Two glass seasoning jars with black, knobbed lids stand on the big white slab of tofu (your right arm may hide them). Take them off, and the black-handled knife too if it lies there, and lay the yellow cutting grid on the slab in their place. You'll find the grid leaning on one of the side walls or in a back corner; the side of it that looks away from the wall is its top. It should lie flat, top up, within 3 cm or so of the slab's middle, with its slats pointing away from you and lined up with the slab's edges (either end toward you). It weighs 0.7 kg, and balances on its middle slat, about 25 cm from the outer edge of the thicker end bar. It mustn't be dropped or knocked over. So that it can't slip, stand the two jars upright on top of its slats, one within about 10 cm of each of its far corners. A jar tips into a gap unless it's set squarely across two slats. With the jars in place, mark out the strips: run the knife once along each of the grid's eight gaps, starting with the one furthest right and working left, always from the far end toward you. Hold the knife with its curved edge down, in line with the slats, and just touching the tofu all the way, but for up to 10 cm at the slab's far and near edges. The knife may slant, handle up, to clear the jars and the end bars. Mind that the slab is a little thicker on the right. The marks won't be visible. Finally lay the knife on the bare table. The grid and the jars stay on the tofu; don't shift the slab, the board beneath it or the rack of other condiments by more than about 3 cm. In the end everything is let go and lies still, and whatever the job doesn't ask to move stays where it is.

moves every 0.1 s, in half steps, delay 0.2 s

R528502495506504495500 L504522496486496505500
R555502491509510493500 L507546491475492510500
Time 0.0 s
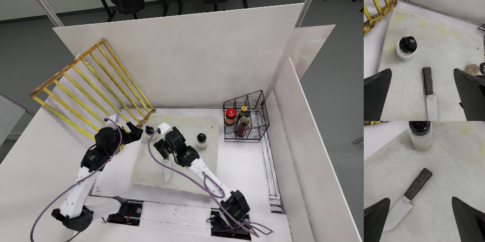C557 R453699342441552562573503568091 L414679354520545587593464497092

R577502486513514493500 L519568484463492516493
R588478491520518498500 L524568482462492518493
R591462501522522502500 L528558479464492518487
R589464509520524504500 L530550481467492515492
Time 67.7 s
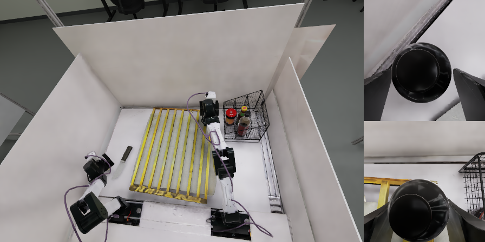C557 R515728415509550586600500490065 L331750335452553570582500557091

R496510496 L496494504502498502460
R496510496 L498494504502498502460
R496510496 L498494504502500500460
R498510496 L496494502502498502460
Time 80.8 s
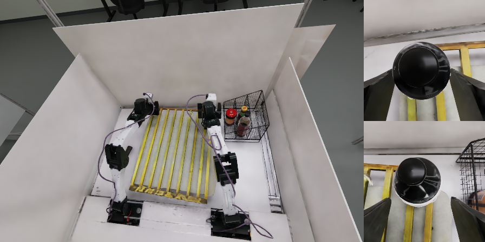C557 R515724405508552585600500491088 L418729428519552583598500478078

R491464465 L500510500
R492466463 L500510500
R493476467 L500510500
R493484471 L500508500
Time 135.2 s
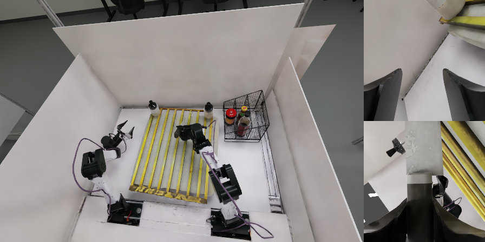C557 R465718375445544571489580442032 L379731398564494577554575462060

R496490520506498503490
R494484517506498503490
R491478515506498503490
R491476513506496503490
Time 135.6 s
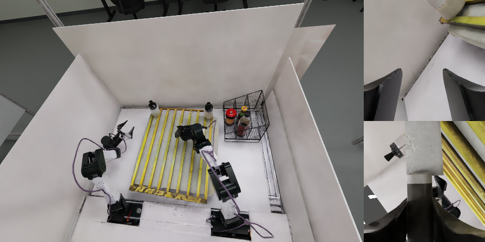C557 R466720376445545571489580441032 L379731398564494577554575462060

R491476513506496503490
R491476511506496503490
R493480509504498504490
R494488505
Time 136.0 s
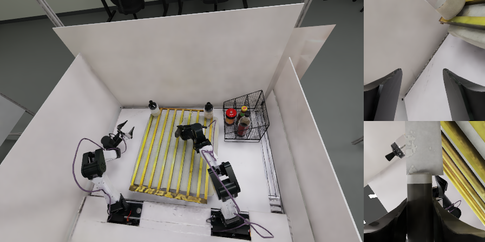C557 R465718377445543571489581442032 L379731398564494577554575462060

R498498502
hold
hold
hold
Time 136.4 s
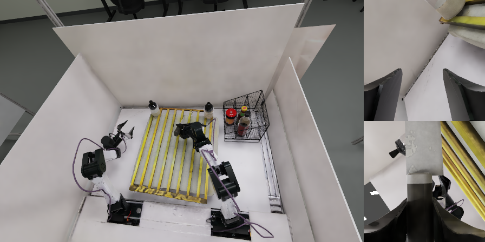C557 R464717378444542571489582443032 L379731398564494577554575462060

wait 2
R504528498
R505556493498502498490
R508572495
R507586491492502499490
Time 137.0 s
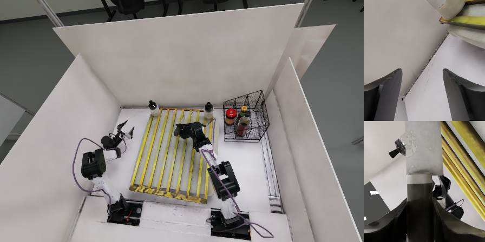C557 R464717378443540572488583445032 L379731398564494577554575462060

R509580485488502499490
R508566479486504499490
R506534461490506499490
R503516447494508497490
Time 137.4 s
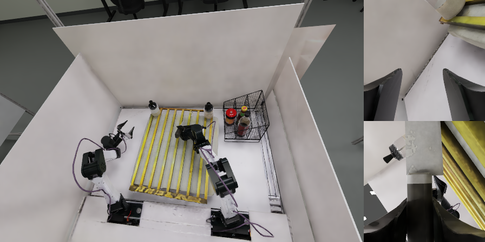C557 R464724379443540572487582445032 L379731398564494577554575462060

R498520420489508495490
R494524398485506495490
R487528391485504495490
R489532391485502495490
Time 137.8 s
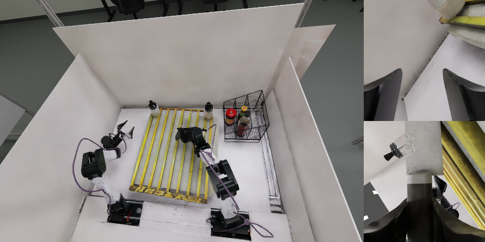C557 R464724372445539574486583445032 L379731398564494577554575462060

R492534392487502495490
R495538392485502495490
R497538390487502493490
R497538388489502491490
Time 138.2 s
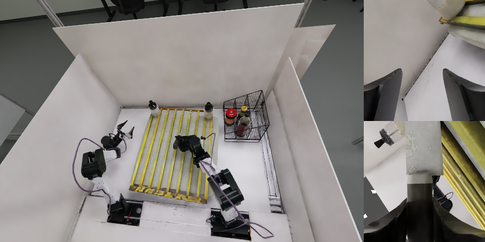C557 R462724358444539573486582445032 L379731398564494577554575462060

R497540390491502489490
R499540390493500489490
R502540393495500488490
R506540397495500488490
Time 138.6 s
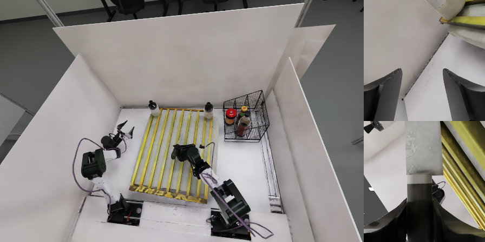C557 R459725343443540572488583445031 L379731398564494577554575462060

R506542397495500486490
R510546397495500486490
R512548400494500484490
R519558404492500481490
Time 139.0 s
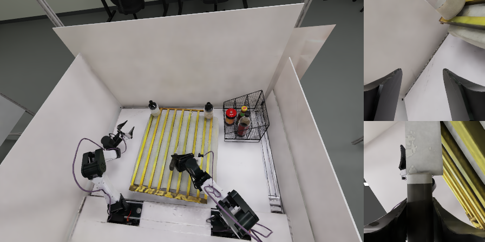C557 R456725328440539570492584446031 L379731398564494577554575462060

R523568407490500477490
R527576409487500473490
R527574405491500473490
R526574399495498472490
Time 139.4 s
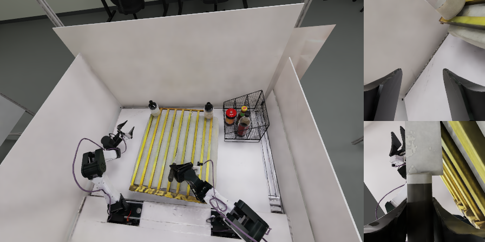C557 R455726314438539568496585448031 L379731398564494577554575462060

R527572407497498472490
R527570411501500472490
R528566415505502473490
R528564421507504473490
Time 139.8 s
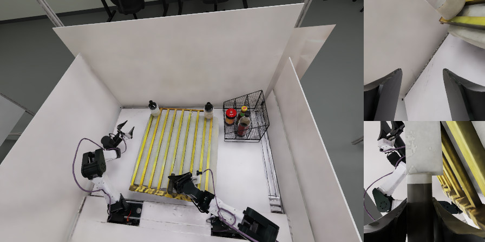C557 R454727299435539566502587450031 L379731398564494577554575462060

R528554435510506477490
R529542451512512479490
R522498478517522492490
R516452496522528504490
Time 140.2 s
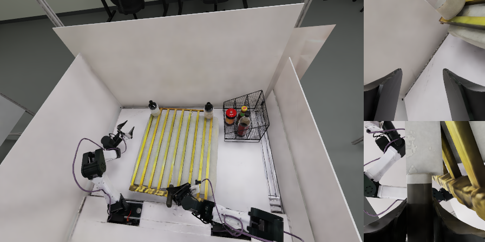C557 R452728285433538564508589455031 L379731398564494577554575462060

R511430507529528507490
R502414504535524505490
R500434500526512497490
R502460500517502490490
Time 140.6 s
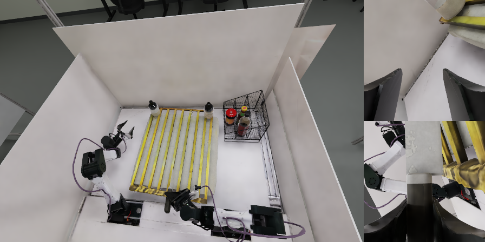C557 R450721281435529570501593463031 L379731398564494577554575462060

R508466539506500495490
R511466571500498500490
R511472591500500502490
R502480584500496502490
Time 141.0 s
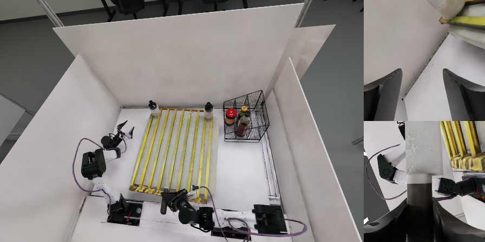C557 R450711285435523573496594467032 L379731398564494577554575462060

R492486563502492502490
R488490563500490500490
R491490569500492500490
R495486575500496500490
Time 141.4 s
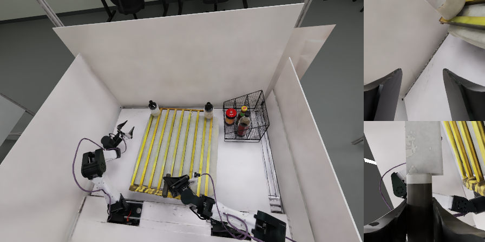C557 R451709300437523574494594465032 L379731398564494577554575462060

R491488575
R487490574500494498490
R485490574500496498490
R485492576496496498490
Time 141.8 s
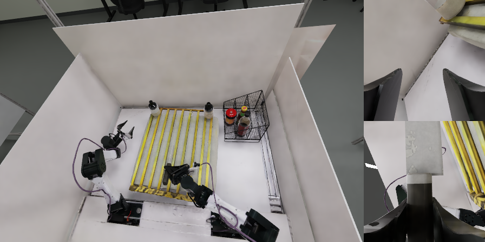C557 R451709315439525575492593463032 L379731398564494577554575462060

R485496578496496496490
R487502578494496497490
R491518575487498491490
R493534571479498488490
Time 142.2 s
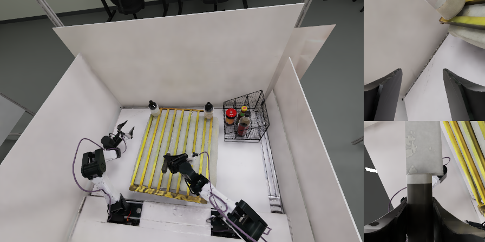C557 R450708329440527575492591460032 L379731398564494577554575462060

R494544565474498484490
R495536569477500488490
R495526571479500494490
R493516573484500498490
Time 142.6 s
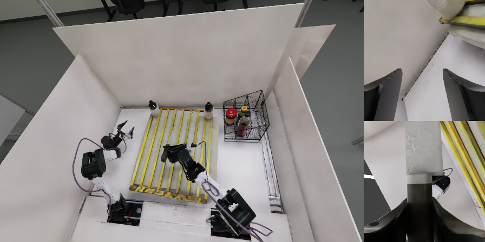C557 R448710343441535573494588453032 L379731398564494577554575462060

R495508577486500499490
R498504579486502501490
R499504576486502501490
R506508578486502501490
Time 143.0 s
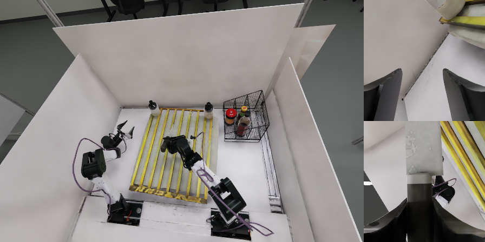C557 R447710357442538572492586449032 L379731398564494577554575462060

R511514575488502499490
R513518569488502499490
R511518547490502499490
R507524535492502499490
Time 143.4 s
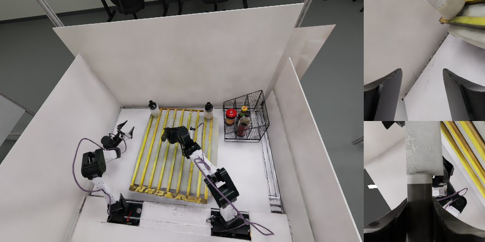C557 R448709371443538572489584447032 L379731398564494577554575462060

R505526526492500499490
R505526528494500499490
R507524527
R508520521
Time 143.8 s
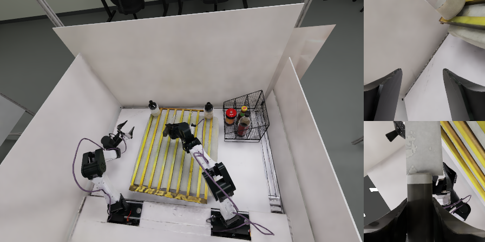C557 R449711377443539572488583445032 L379731398564494577554575462060

R505516512
R501516506498502496490
R500520502
R500522502
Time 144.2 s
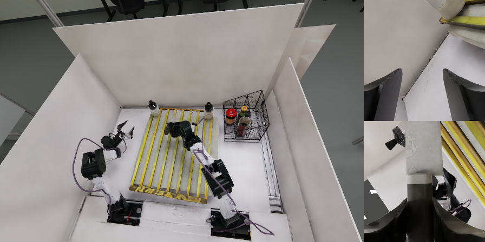C557 R450714380443541572488582444032 L379731398564494577554575462060

R502522504
R502516502
R502514500
R502510500
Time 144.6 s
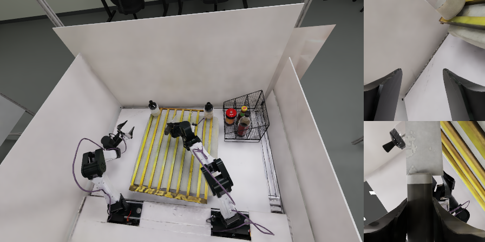C557 R450716380443541571488582444032 L379731398564494577554575462060

R502510500
R504512500
R504512500
R504512500
R502512498
R502512498
R502512498
R502512498
R502512496
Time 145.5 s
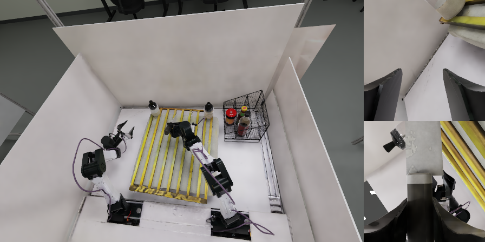C557 R450715380444541572488582444032 L379731398564494577554575462060

R502510496
R502508498
R500502498
hold
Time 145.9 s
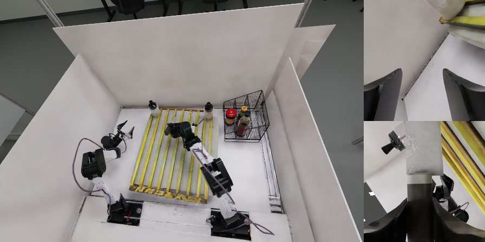C557 R450717380444542572489582444032 L379731398564494577554575462060

hold
R504528502500502500490
R506558503500506500490
R506566503500506500490
R506572501494506499490
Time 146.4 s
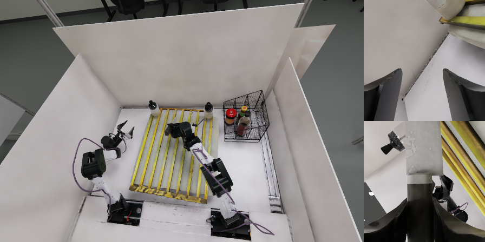C557 R451719380445541572488582444032 L379731398564494577554575462060

R504556502492504501490
R505540491490504501490
R504528483490504499490
R498518462490506499490
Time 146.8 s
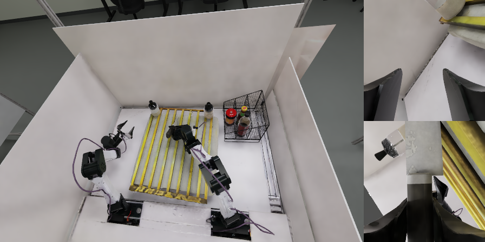C557 R451725380445539574488583446032 L379731398564494577554575462060

R495506446490506499490
R490510419488504497490
R486514401486500497490
R486520397486498497490
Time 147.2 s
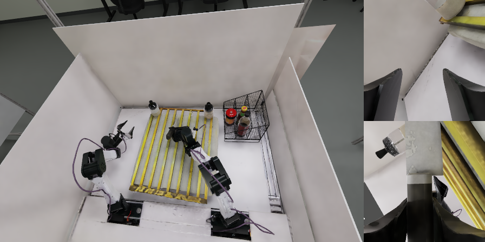C557 R451726376447538576487585449032 L379731398564494577554575462060

R484522397486498497490
R486524395485498495490
R486526395485496495490
R488526393487496495490
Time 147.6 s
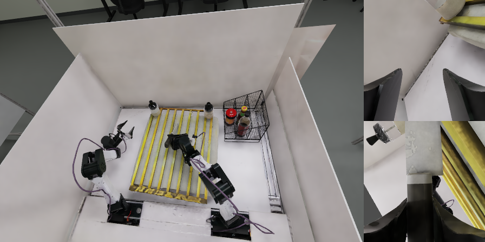C557 R449726362447538576488585449032 L379731398564494577554575462060

R488526393487496495490
R490526396487498495490
R490524396489496495490
R492524396489496495490
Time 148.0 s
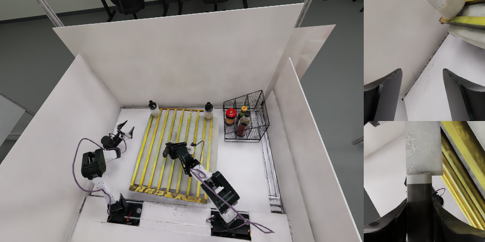C557 R447727347446538575491586450032 L379731398564494577554575462060

R494524400491496495490
R494524398491494495490
R494526398491494495490
R496524402493494493490
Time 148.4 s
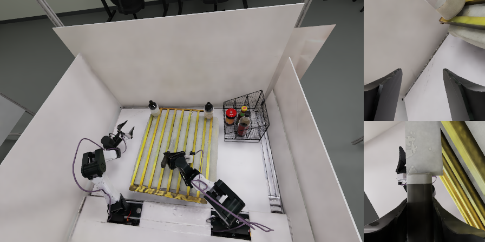C557 R445727333444537574494587451032 L379731398564494577554575462060

R500532401491492489490
R505538403489492487490
R507544405488492483490
R511548405488494481490
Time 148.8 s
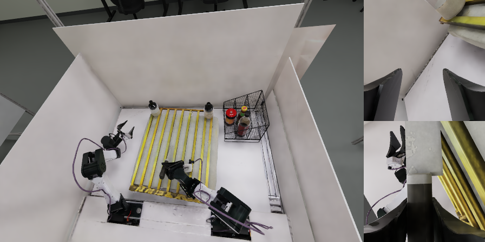C557 R443728318440537571498588453032 L379731398564494577554575462060

R513554402490494477490
R515558408490494475490
R511552408494496478490
R509546407498498480490
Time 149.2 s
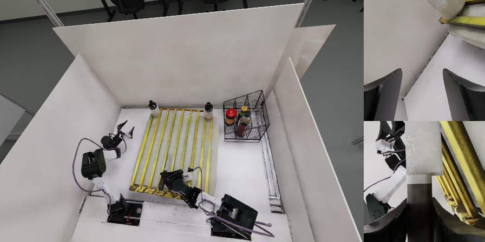C557 R442729304438537569503589455032 L379731398564494577554575462060

R508540413500500484490
R503522429503504490490
R501502450508510495490
R497460468516518500490
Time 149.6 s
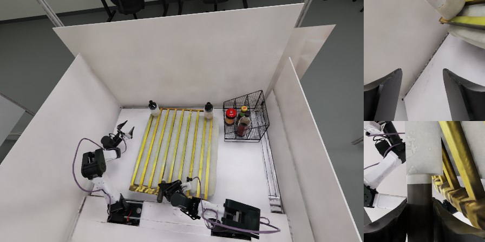C557 R440730290436536568507591458032 L379731398564494577554575462060

R494420484525524506490
R494408497525524506490
R488400503525520508490
R490414517511506507490
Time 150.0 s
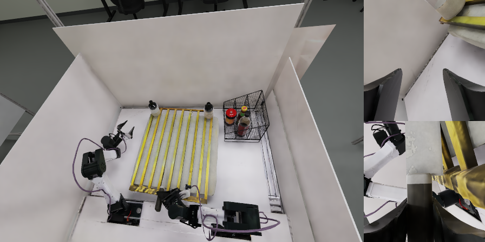C557 R438726283439531573507594466031 L379731398564494577554575462060

R489434527498492504490
R495450555492492505490
R499458574492494505490
R499470572492496503490
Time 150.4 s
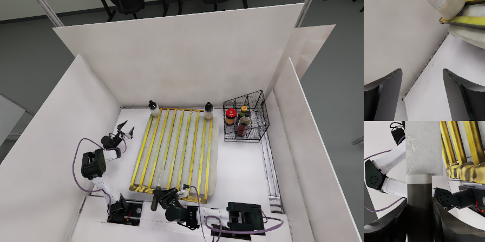C557 R437716288439526575502595468032 L379731398564494577554575462060

R493484571492494499490
R487490570490494499490
R483498570490494497490
R481498572490494497490
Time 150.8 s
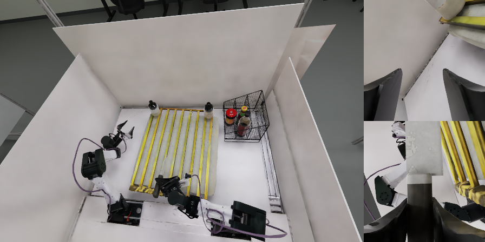C557 R440715302441528576500594465032 L379731398564494577554575462060

R479488574490494501490
R477474577492494505490
R476468581493494507490
R474468581492494505490
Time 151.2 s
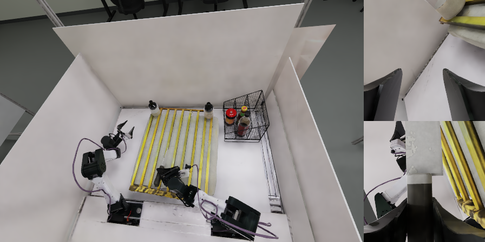C557 R439718315443533575501592460032 L379731398564494577554575462060

R474472579490494505490
R474472581490496505490
R476476581490496505490
R476476581490496505490
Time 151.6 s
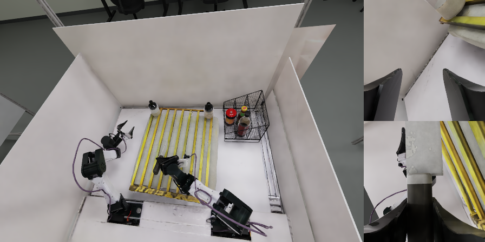C557 R437716329444535575499590457032 L379731398564494577554575462060

R478476585489496507490
R478474585489496507490
R478474585489498507490
R482474584487498507490
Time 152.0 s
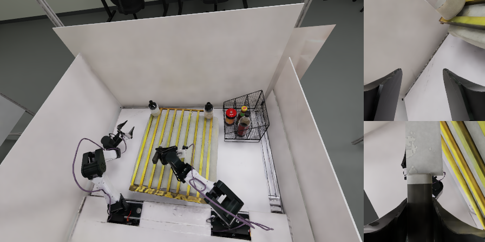C557 R436715343445538574497588453032 L379731398564494577554575462060

R484474584487498507490
R488476584485498510490
R494476585487500509490
R498478585487500509490
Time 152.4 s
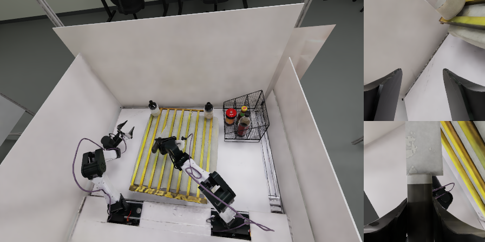C557 R434714358445540573495586450032 L379731398564494577554575462060

R500478582489500509490
R501482576491500509490
R502484564493500507490
R503486550493500507490
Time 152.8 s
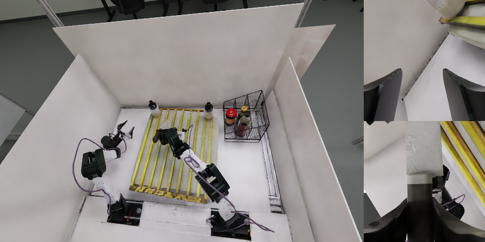C557 R435714372446541573492584447032 L379731398564494577554575462060

R499484532495498507490
R496486522497498506490
R496490517497498506490
R496490517499500506490
